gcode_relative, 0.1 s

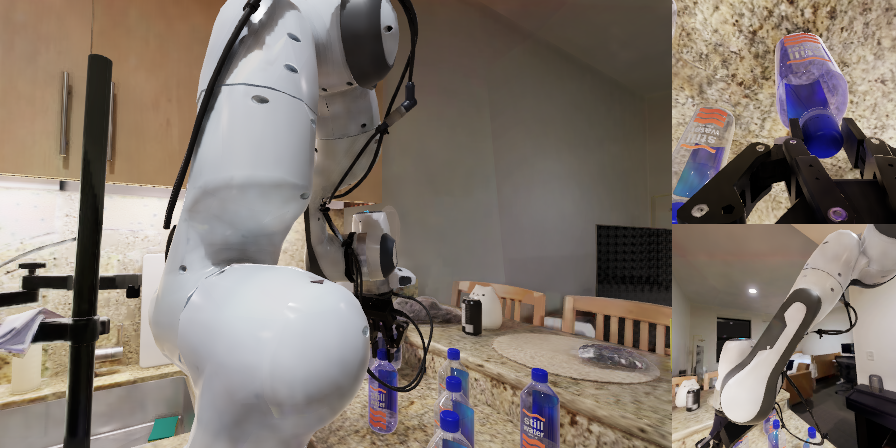R 472 266 171, 24 6 -97, -26 97 0, 36. Camera -121 -284 452, 63 78 4, 78 -63 1

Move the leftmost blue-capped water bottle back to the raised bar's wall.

G91 G1 X0.0 Y0.0 Z0.0 A0.0 B0.0 C0.0 S0.0
